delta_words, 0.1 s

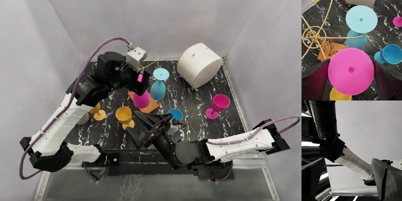R -66 451 185, -63 -8 77, -39 89 -22, 88. L -54 479 387, 57 48 67, 76 1 -66, 75. Camera 852, -2 86 51, 100 3 0

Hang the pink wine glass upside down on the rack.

R right 0 L right 6 up 4 away 6 tipright 1 close 18
